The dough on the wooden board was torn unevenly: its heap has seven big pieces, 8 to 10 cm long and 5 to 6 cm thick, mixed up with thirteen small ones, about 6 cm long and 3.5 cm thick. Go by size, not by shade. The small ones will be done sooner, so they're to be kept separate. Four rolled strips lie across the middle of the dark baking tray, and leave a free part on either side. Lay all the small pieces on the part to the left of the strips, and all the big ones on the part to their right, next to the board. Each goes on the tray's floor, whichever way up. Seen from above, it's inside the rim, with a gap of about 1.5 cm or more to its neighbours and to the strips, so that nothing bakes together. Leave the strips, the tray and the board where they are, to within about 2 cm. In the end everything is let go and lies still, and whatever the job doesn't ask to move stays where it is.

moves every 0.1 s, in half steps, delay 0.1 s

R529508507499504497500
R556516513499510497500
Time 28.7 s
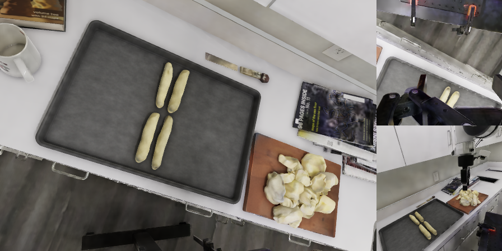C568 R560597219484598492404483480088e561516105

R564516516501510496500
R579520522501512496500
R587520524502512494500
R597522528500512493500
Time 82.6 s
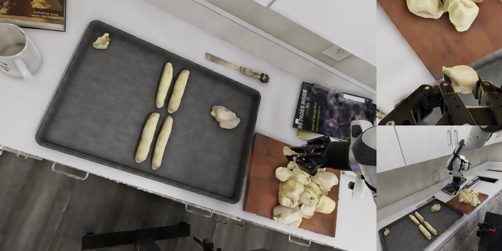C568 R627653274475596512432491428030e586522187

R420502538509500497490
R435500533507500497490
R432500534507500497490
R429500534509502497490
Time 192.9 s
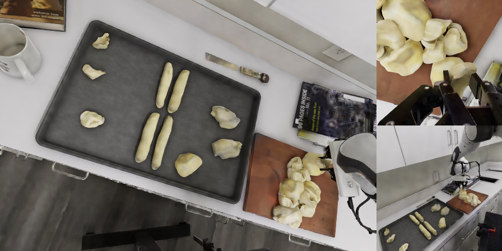C568 R656652267513599502489499599031e575524197

R408496518508502496490
R427496512507502497490
R425494512507502497490
R423494514506502494490
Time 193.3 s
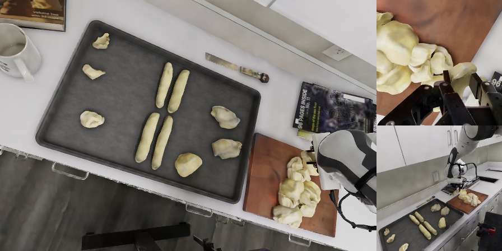C568 R645653272514599504489498599031e570523197

R414496517506500494490
R427496512506500494490
R426496511507502497490
R425496512507502497490
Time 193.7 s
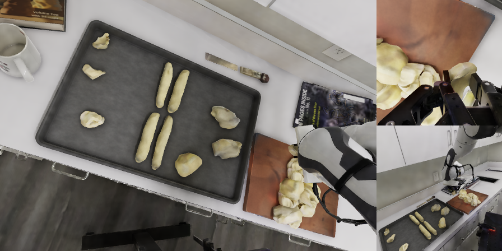C568 R633654277515599505487497599031e566522197

R418494515508502496490
R433494511508502496490
R429494513507502497490
R426496513507502497490
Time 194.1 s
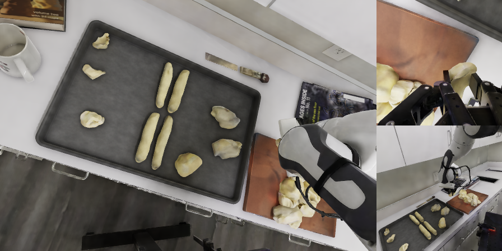C568 R622655281515599506487496599030e561521197

R418496518508500496490
R433494511507500497490
R430496511507502497490
R429496513507502497490
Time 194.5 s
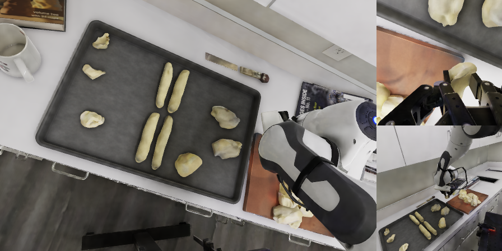C568 R611655285516599507486495599030e557521197

R420496519508502496490
R436496513508502496490
R433498513507502497490
R432500515507502497490
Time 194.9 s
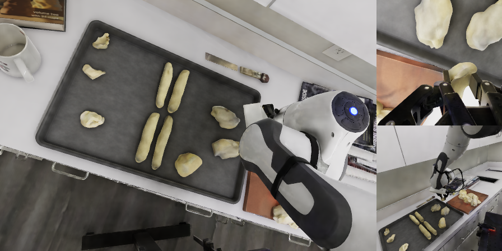C568 R600655289516598508485494599030e553521197

R423502521508500496490
R440502515506500494490
R436504520506500494490
R434506523506502494490
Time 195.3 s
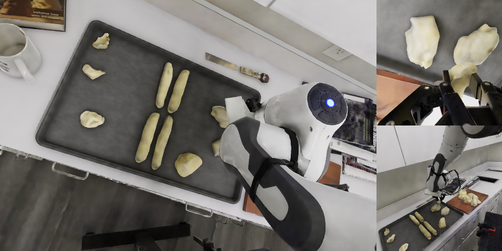C568 R589655293517598510484493598030e549522197

R428508529506502494490
R446506527506502494490
R443506532506502494490
R441506535506502494490
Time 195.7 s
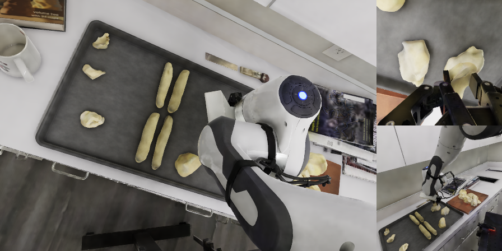C568 R578656296517598511483492598030e544522198

R430506540506500494490
R445506533505500496490
R440508532505500496490
R436508534505502496490
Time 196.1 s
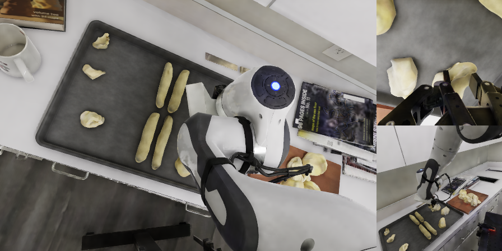C568 R568657301518598513482490598030e540524199

R424508538505502496490
R437506530
R434508531
R431508531
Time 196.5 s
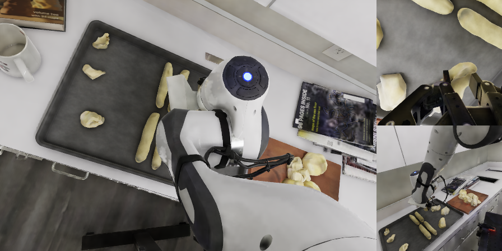C568 R557657305519597515481489598030e535527200

R422508537502502497490
R437506530
R431508531
R428510532502500497490
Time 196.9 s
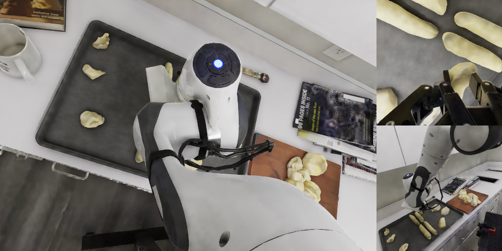C568 R546658309519597516481488597030e531530202

R420508538
R436508532
R433508532503502495490
R429510534
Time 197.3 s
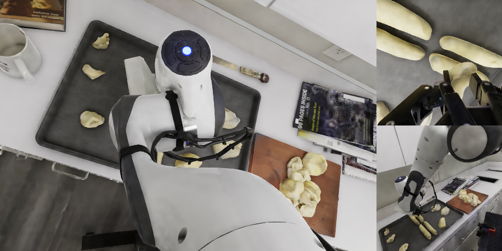C568 R536659314519597517480487597030e526533203

R418510539503500495490
R433508532
R432510534
R428510536502502497490
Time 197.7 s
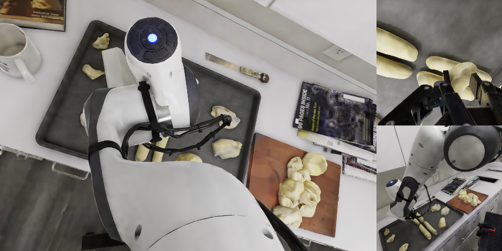C568 R525660318520596518479487597030e522538205

R417510541505502496490
R435510533
R432520537
R432530541502500497490
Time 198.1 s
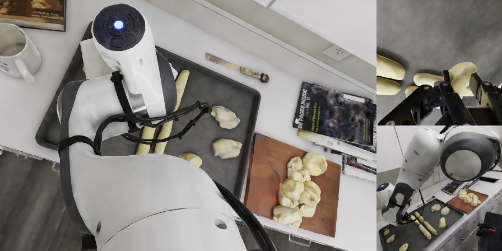C568 R515661322521596519479486597030e518543207

R436532542
R450544539
R465552534
R477554531
